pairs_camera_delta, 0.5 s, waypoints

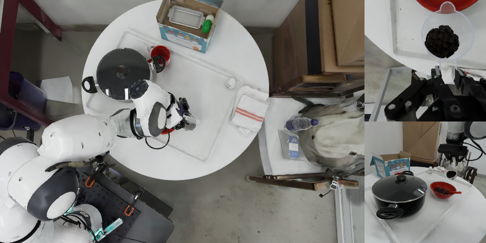R 26 -9 1183, 48 27 83, 24 -95 17, 26. Camera 1358, 0 -15 -99

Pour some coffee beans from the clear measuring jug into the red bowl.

position x=-18 y=-4 z=+0 rotation rx=-1.3 ry=+6.8 rz=-0.6 grip=-26
